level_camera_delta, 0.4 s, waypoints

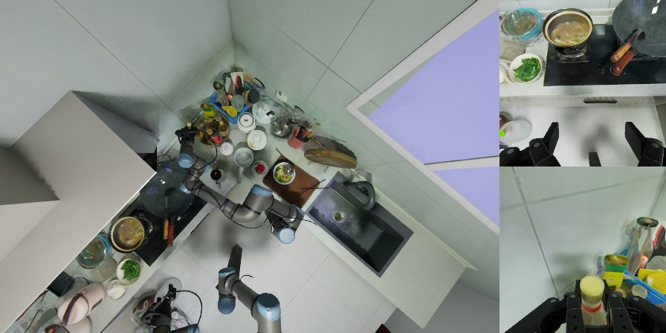R -389 1112 378, -12 50 86, 99 -1 14, 29. L -470 1039 -590, -37 88 31, 67 2 74, 87. Camera 1453, 0 100 10, 100 0 0

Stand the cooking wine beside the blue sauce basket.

R437520367499501501472 L500500500500500500501
